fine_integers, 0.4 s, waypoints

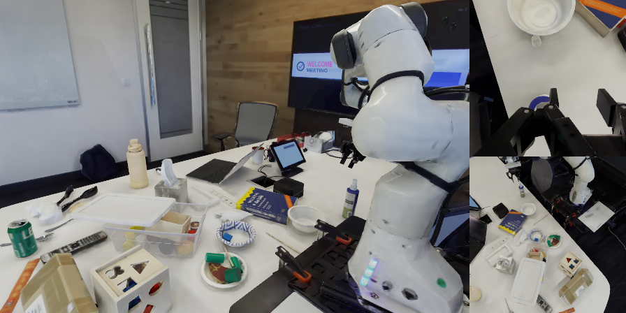R 328 -509 248, 15 39 -91, 92 -39 -1, 45. Camera -97 557 635, 69 -65 -33, -68 -74 3
32800,-50898,24809,-23739,-15764,-5088,4502

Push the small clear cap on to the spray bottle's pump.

36691,-48088,22647,-23866,-15859,-5093,4466
